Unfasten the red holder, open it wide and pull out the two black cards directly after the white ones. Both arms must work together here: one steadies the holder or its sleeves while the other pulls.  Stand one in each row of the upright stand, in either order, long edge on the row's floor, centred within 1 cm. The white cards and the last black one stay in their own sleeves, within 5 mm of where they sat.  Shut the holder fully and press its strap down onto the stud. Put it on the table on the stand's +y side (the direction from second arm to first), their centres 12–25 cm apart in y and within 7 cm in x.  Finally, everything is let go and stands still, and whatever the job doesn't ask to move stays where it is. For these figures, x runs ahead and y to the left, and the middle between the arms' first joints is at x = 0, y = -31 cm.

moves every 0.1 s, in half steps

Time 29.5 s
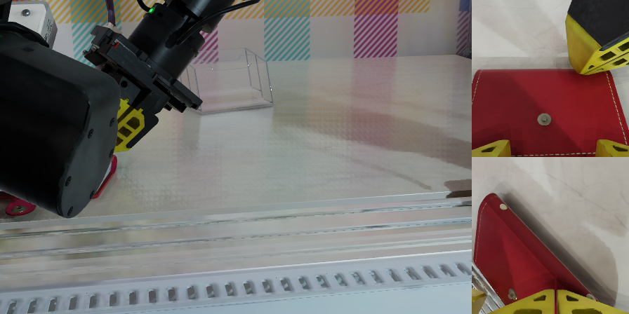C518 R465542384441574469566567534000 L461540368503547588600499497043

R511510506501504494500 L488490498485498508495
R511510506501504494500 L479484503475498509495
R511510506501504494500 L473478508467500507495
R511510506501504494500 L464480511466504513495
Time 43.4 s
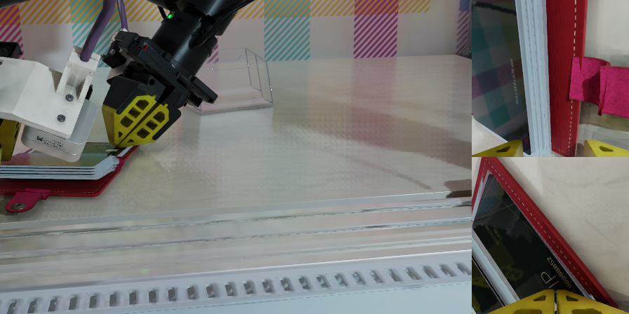C518 R469545399445575462564566539000 L450543371502586551490551415030

R503508505 L526472504474502496500
R503510505 L526474504472504498500
R503508505 L524478501470508500500
R503508505 L526476504468508498500
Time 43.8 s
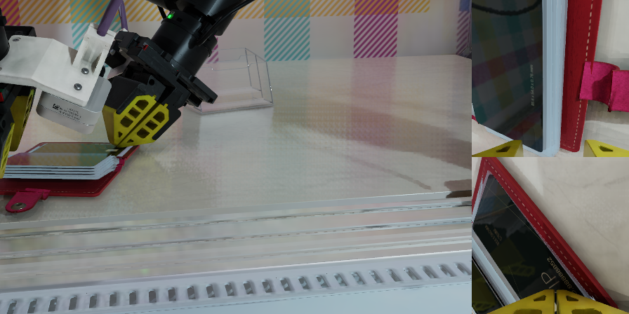C518 R469545399445575462564566539000 L451541372499593538492538408030

R503508505 L526478504476510497500
R503508505 L522482501486510496500
R503508505 L518486499493510495500
R503508505 L514488502497508495500
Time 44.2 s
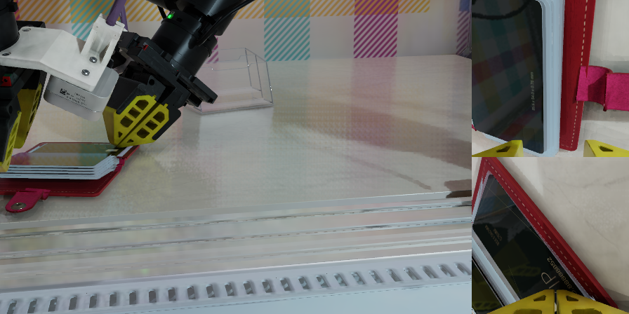C518 R469545399445575462564566539000 L452540371499595531491530405030

R503508505 L515486506499506494500
R503508505 L515486508501504494500
R503510505 L513486508501504496500
R503508505 L509490505
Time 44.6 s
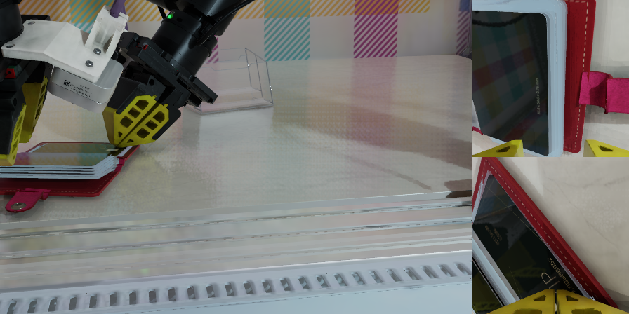C518 R469545399445575462564566539000 L453539372501595530489530405030

R503508505 L506494503
R503508505
R503508505
R503508505
R503508505
R503508505
R503508505 L500504502486498500500
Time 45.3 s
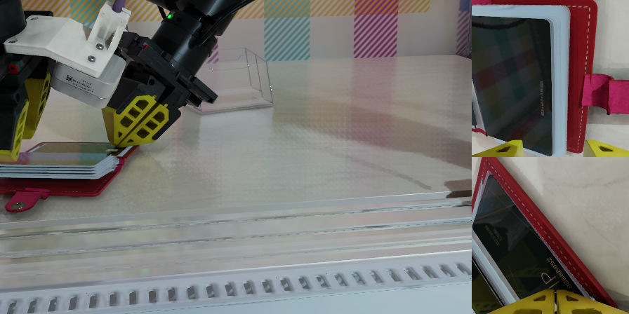C518 R469545399445575462564566539000 L454539372502596529489529405030

R503508505 L502506502471498502500
R503508505 L504508503459500502500
R503508505 L506510497453504502500
R503508505 L504512488465508501500
